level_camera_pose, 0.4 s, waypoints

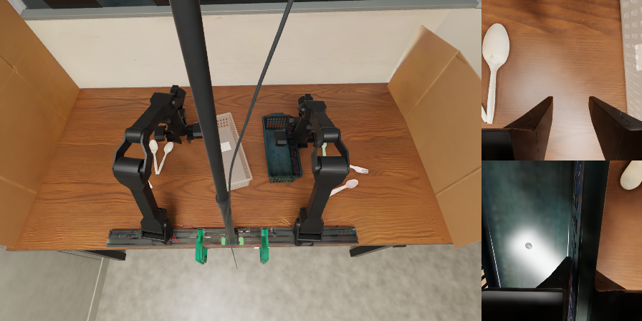R 204 841 510, -13 99 0, 99 13 4, 1. L -232 805 524, 5 100 4, 100 -6 5, 32. Camera 915, -1 88 48, 100 1 0
R551710377487599500599513504001 L442701381505600504600494505032

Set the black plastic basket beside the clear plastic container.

R549710379487599499599513506000 L413704381500600502597500478032
